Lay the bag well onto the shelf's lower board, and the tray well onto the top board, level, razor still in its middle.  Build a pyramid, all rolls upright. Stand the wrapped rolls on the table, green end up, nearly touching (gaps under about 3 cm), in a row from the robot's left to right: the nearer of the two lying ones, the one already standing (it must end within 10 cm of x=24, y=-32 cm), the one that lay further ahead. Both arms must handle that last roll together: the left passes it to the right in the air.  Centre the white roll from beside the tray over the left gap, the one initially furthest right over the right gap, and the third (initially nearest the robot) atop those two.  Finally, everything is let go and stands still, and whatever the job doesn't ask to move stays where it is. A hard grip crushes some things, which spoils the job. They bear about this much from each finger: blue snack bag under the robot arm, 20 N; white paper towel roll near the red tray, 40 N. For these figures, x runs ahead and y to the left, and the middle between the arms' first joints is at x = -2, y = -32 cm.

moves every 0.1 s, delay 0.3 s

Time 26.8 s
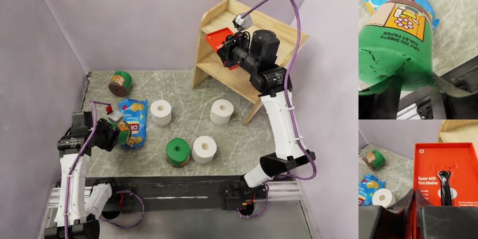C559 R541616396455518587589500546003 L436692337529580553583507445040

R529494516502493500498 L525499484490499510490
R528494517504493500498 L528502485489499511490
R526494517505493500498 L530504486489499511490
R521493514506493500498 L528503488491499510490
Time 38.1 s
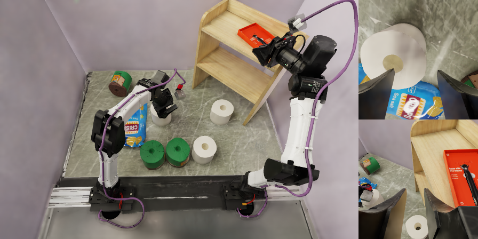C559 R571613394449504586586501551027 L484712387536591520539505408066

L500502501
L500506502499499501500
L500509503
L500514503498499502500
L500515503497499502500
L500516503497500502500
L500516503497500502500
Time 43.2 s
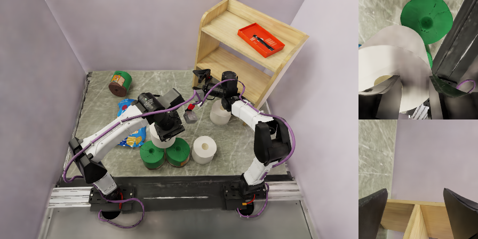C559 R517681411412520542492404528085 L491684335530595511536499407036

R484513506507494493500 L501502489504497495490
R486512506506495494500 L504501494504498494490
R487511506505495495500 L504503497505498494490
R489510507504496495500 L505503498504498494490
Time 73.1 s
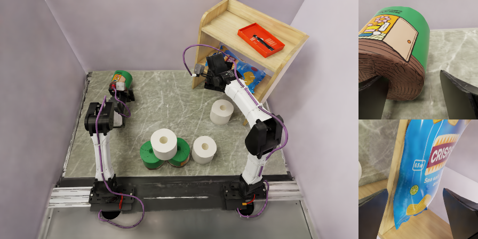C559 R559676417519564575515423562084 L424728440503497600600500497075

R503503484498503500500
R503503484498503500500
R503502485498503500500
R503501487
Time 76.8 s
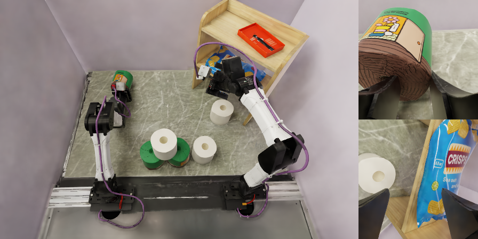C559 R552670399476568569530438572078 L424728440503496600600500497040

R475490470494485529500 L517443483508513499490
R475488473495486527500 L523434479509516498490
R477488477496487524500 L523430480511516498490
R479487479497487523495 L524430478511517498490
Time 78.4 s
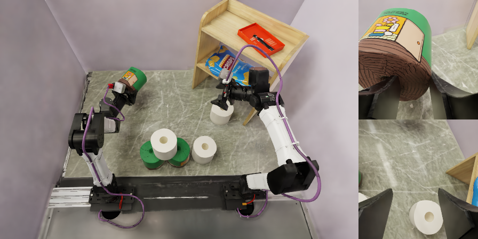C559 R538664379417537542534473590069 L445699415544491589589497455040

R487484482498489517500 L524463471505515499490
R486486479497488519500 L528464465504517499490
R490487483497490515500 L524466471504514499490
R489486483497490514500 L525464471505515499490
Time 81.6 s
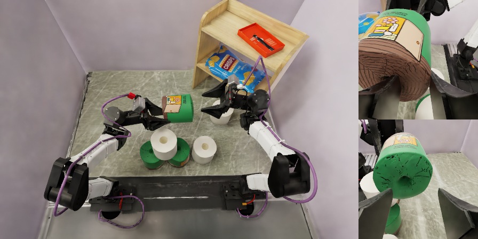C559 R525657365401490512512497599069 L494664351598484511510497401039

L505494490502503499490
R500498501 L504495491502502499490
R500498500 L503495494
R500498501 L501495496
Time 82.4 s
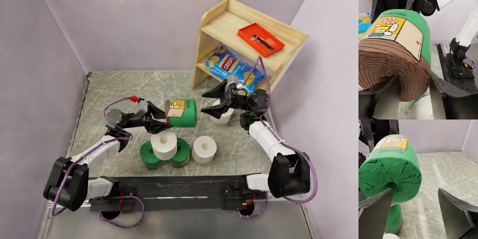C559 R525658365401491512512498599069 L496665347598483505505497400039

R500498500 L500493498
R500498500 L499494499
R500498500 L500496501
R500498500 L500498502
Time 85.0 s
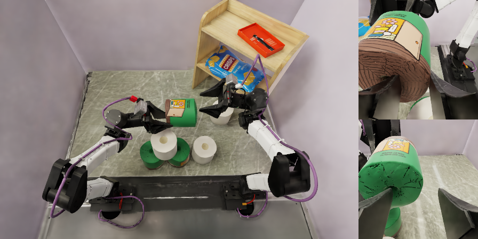C559 R522656365401490508508496600069 L496663346598482505505498400038

R488509505497498500500
R489508505497498500500 L500502499
R489506505 L500502499
R489505505498498500500 L500503498
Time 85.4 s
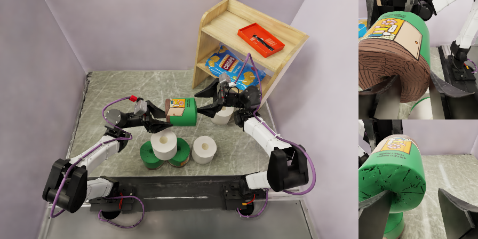C559 R517658365400491503504499600069 L496662347598481506506499400038

R489506505 L500503498
R488507504498498500500 L500503498
R489507503498498500460 L501504497
R492505503499499500460 L501504497
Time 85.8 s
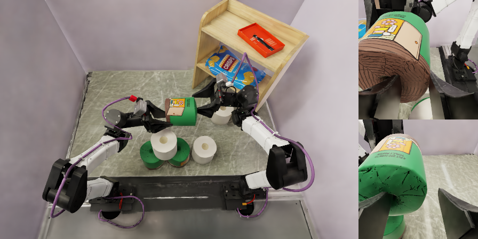C559 R515659365400491502502500600069 L496662347598481506506500400037

R495503504499500500464 L501504497498502501490
R496503504499500500483 L501505495498503501490
R496503504499500500486 L501505496498503501490
R497504503499500500487 L501505496498503501490
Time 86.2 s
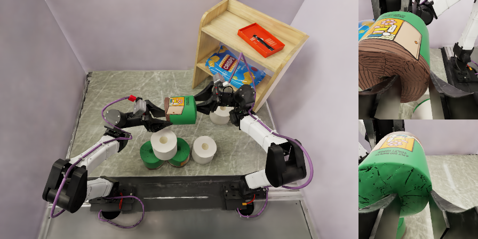C559 R514660365400491500500500600037 L496661348598480508508500400037

R497504503498500500488 L501505496498503501490
R497504503499500500488 L501505496498503501490
R497504503 L501505496498503501490
R497504503 L501505496498503501490
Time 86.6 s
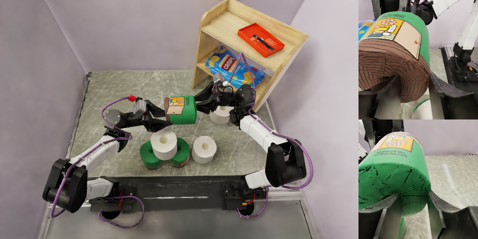C559 R514660365400491501501500600034 L496661348598480507508501400037

R497504502 L501505496498502501490
R497504502 L501504496497502501490
R497504502 L501504496498502501490
R497503502 L501504496498502501490
R497503502 L501504496498502501490
R497503502 L501504496498502501490
R497503502 L501504496498502501490
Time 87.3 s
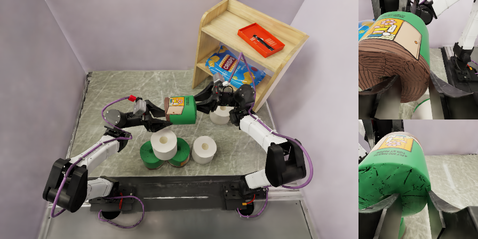C559 R514660365400491501501500600034 L496662348598480507508500400037

R497502501 L501504495498502501521
R497502501 L501503495498502501521
R497502501 L501503495498502501519
R497501497 L501503498
R497501497 L501503499
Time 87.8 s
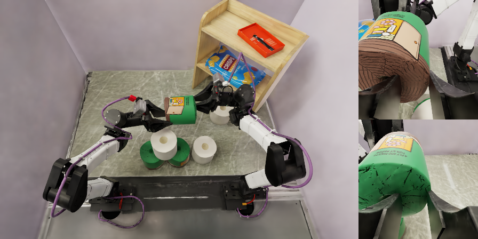C559 R514660367400491502502500600034 L496662347598481506506501400055

R496501497 L501502499
R497501497 L501502499
R497501497 L499502499
R497501497 L496502499498499500500
R499501497 L489501499499497500509
R502500497 L482499498500495500509
R512499497499498498490 L472498498501494500509
R522497498499499496490 L465497499501492500500
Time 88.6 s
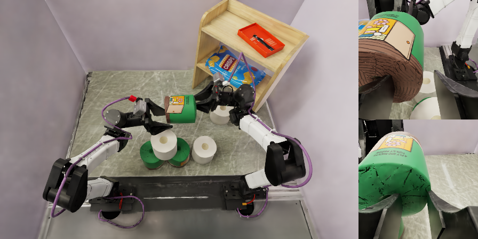C559 R513660367400491503503501600034 L496662347598481505506500400059

R534496501498502490490 L470502500500491504500
R542494504498505485490 L480507496499492508500
R541494498499505480490 L504518490496495514500
R540501492498504477490 L520530493494494520500
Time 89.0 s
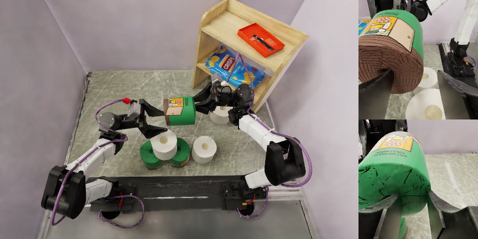C559 R515662367400494502501504600034 L488662345598483509510502400067

R500500500500500500490 L500500500500500500500
R500500500500500500490 L500500500500500500500
L490498507502497497500
R503496499 L499498498
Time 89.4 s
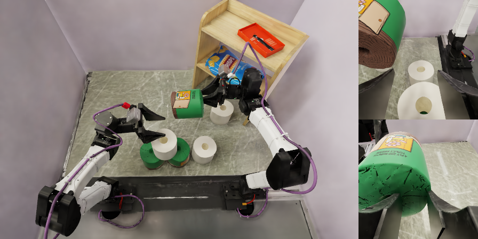C559 R522656371400505508508498600034 L492663337600493503503503400067

R504493498 L500497497
R504494498 L498498502
R504494498 L498499504500497499500
R513497494500499497490 L501504506499494503500
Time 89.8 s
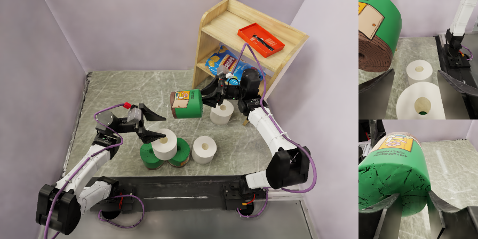C559 R521658372400504509509500600034 L490663339599491504504504400067

R521501491499500493490 L503510508498492506500
R528505486497499489490 L506515510497489509500
R532511482495499487490 L507516513497487511500
R532519482493499484490 L517520510498488515500
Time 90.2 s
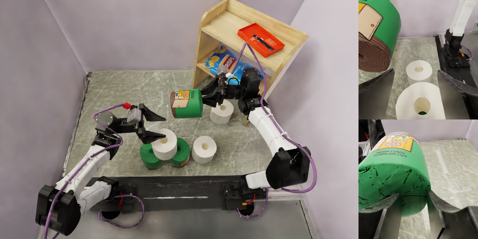C559 R522657372401506509509499600034 L490664338600492505505503400067

R532529484490501482490 L525524506498489519500
R526532487489501483490 L524522504499491519500
R528532487490502482490 L526526506498491521500
R528528487492502481490 L526530508498490523500
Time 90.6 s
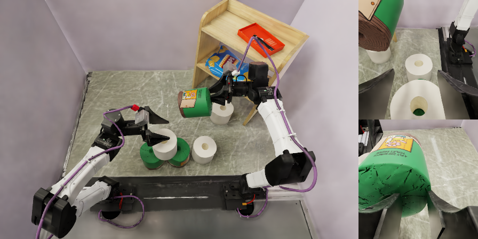C559 R531656371403521513512495599034 L496668337600503509509500400067

R525521489494502484490 L523525508499491521500
R526520490494502484490 L525525505500492522500
R527521492493503483490 L525523507501491522500
R524518493494503485490 L523518508502492519500
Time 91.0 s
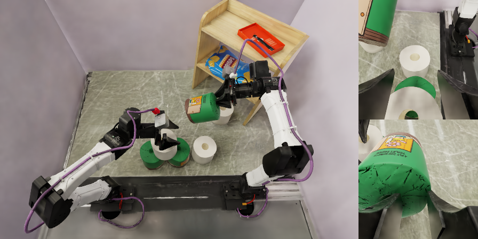C559 R539663371410541515515497599034 L507676335597523510511497401067

R526519495494503484490 L526521506502493519500
R526519494494503484490 L526523508502493520500
R525517495494503485490 L525519509502493518500
R527519496494503484490 L527521507502494518500
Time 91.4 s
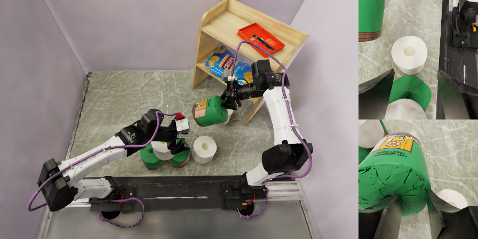C559 R546668370419556517518496598034 L516684333590541512514497401067

R529520496493504483490 L526524506501494518500
R527518496494503485490 L524520507501494516500
R530523496493504483490 L525524506500494516500
R533526496492504481490 L523527505500494516500
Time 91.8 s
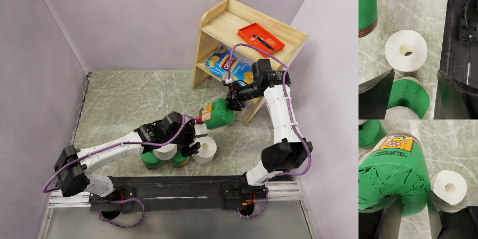C559 R553673371431570518520495598034 L525692333581558513517499401067

R527522496493504485490 L517518506500494512500
R527529496492504484490 L515520505500495511500
R526535495491504482490 L512520505500495511500
R524544493489505481490 L513518506500495510500
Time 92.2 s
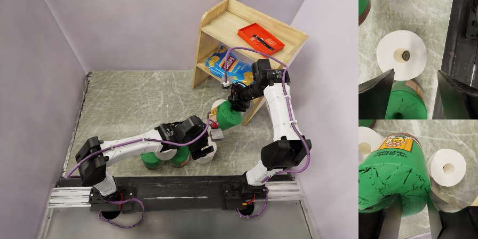C559 R561678372446582518523493597034 L534701332570570514519501402067

R520549493489505482490 L512517504500496509500
R513540494491504487490 L506511504500496506500
R508535495492504490490 L503504505501497504500
R506529496494504492490 L502499506501497502500
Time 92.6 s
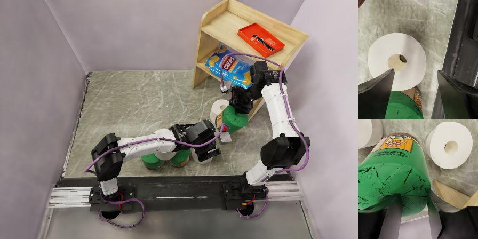C559 R568687372463591515525494597034 L538709332562577514521501402067

R504529494493504493490 L504497506
R503527493493503495490 L503498505
R502524493493503496490 L503498504
R502522492493503497490 L503497504
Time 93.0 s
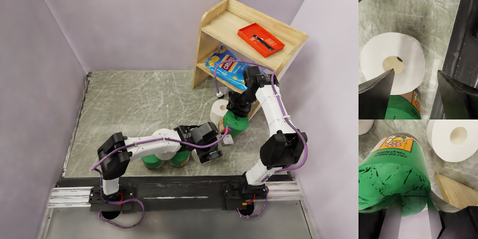C559 R570694372472595514526494596034 L538711332559579514522501402067

R501521491493503497490 L503497504
R500522490493502497490 L503496504
R500520489493502498490 L502497505
R500519489493502498490 L502497504
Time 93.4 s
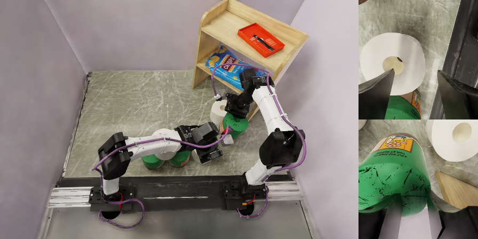C559 R571698373477596513527494596034 L538711332559580514522501402067

R500518489493502498490 L501498503
R500516489493502499490 L500499502
R500515488493502499490
R500513488494502500490
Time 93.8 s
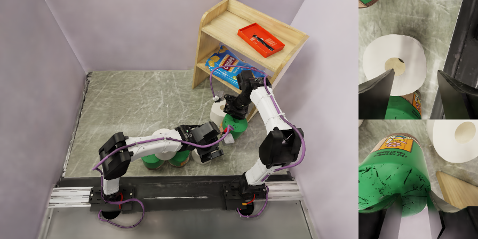C559 R571700373479597512527494596034 L539710333559579515523502403067

R500512488494502500490
R500512488494501500490
R500510488494501500490
R500509489494501500490
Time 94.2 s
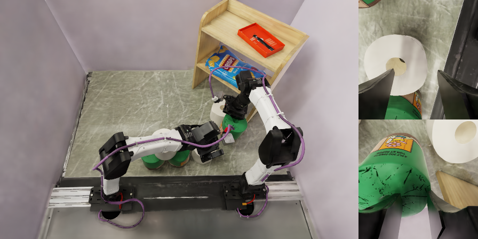C559 R571701373480597512528494596034 L539710333559580516523502403067

R500506492496501501490
R499503494497500501490
R499502495
R499500497
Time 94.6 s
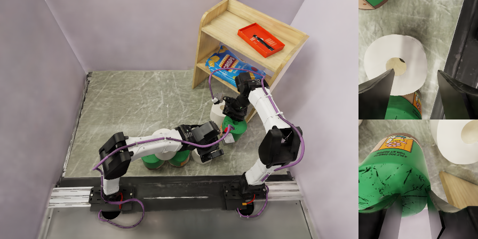C559 R571703372480598509529496596034 L539710333559580516523502403067

R499500498
hold
hold
hold
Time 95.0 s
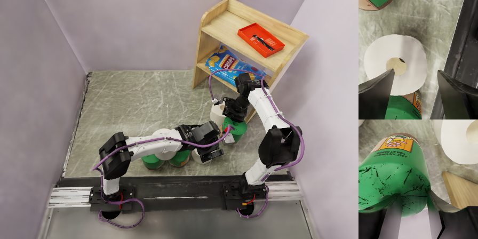C559 R571704371481598508529498596034 L539710333559580516523502403067

hold
hold
hold
hold
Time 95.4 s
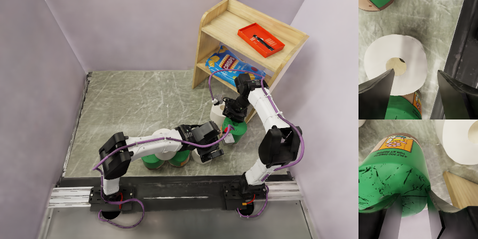C559 R571704370480598507529499596034 L539710333559580516523502403067

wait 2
L501501500
L501503500
L502507500499500502500
L502512500
L502517500499500504500
L501519500498500504500
L502519500498500504500
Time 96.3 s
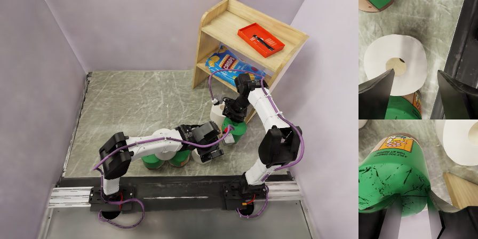C559 R571704370480598507529499596034 L539711333558580515523502403067

L503519500498500504500
L504517501499500503500
L504515501499500503500
L503512500
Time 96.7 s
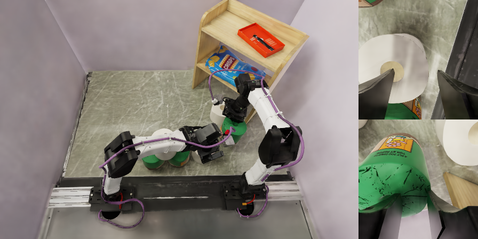C559 R571704370480598507529499596034 L539718333554583514523501403067

L503509500499500502500
L501507499
L501505499
L499504498500500501460
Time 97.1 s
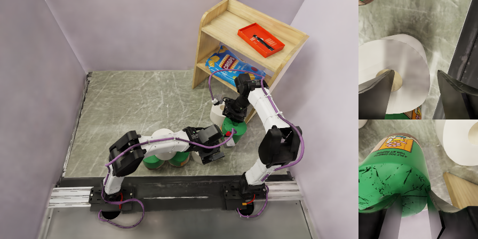C559 R571704370480598507528499596034 L540722334552585513523500403067

L499502498500500501460
L499502498500500501465
L499502498499501501485
L499502499499501501487
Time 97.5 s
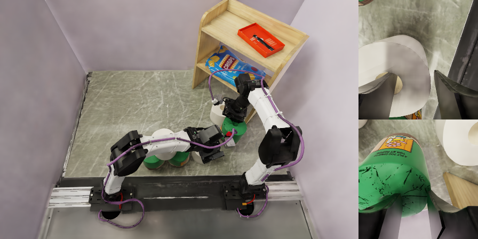C559 R571704370480598507528499596034 L540722334551585513524501403038

L499502499500501501487
L499502499500501501487
L499499499
L499496499
L499488499
L499480499
L501469502500499499490
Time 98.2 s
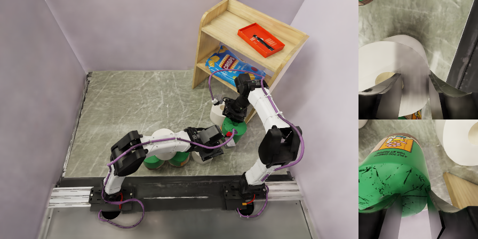C559 R571704370480598507528499596034 L540722334551585513524501403036

L504460506
L506454514501497497490
L505452521502495497490
L502462520501495498490
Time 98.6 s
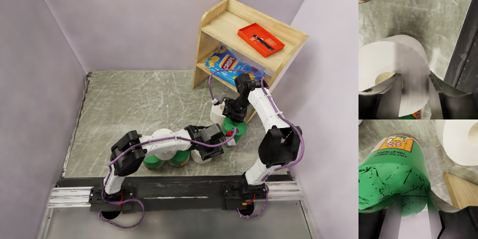C559 R571704370480598507528499596034 L540718334549586512524500403036

L493468526501493500490
L487470530500492501490
L486467532501491500490
L482462533502490499490
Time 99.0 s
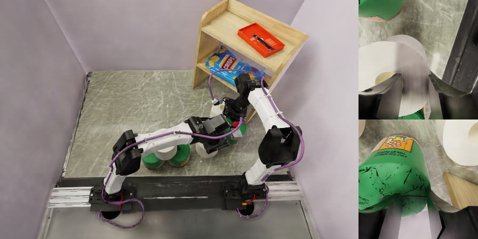C559 R571704370480598507528499596034 L543705338552584515526501403035

L477461532502490499490
L474463530502490499490
L469465528501489500490
L464468526501489500490
